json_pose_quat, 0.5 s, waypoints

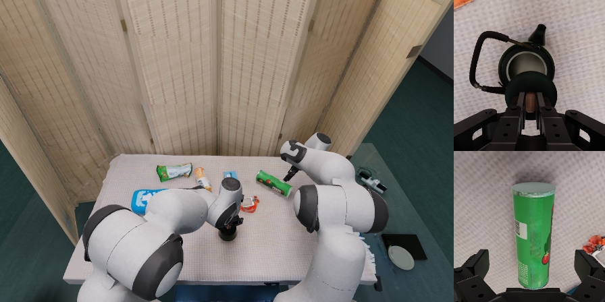R 638 -332 168, 15 21 -97, -80 60 0, 85. L 374 -8 132, 0 1 -100, -27 -96 -1, 10. Camera -96 21 1134, 68 -2 -73, -1 -100 2
{"right": {"position": [0.638, -0.332, 0.168], "rotation": [0.115, -0.446, 0.886, 0.059], "gripper": 0.085}, "left": {"position": [0.374, -0.008, 0.132], "rotation": [0.003, -0.991, 0.137, 0.001], "gripper": 0.010}}

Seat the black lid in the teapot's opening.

{"right": {"position": [0.641, -0.325, 0.165], "rotation": [0.115, -0.450, 0.883, 0.059]}, "left": {"position": [0.369, 0.002, 0.130], "rotation": [0.001, -0.990, 0.138, 0.001], "gripper": 0.000}}
